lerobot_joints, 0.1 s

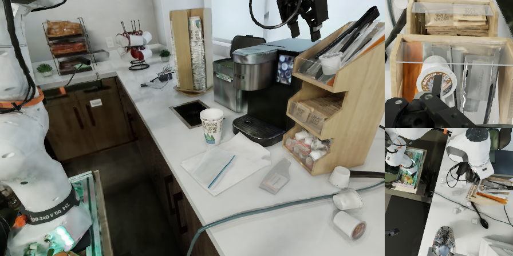R joints -4 11 -9 -83 2 117 0, 704 -149 386, 38 -8 -92, 22 98 0, 72. Camera 195 -554 480, 34 80 -50, 90 -44 -9
{"j1.pos": -3.9, "j2.pos": 11.2, "j3.pos": -9.0, "j4.pos": -83.2, "j5.pos": 2.0, "j6.pos": 117.5, "j7.pos": 0.0, "grip.pos": 83}

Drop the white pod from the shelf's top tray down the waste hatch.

{"j1.pos": -5.7, "j2.pos": 14.4, "j3.pos": -9.3, "j4.pos": -78.8, "j5.pos": 4.0, "j6.pos": 116.3, "j7.pos": -3.9, "grip.pos": 82}
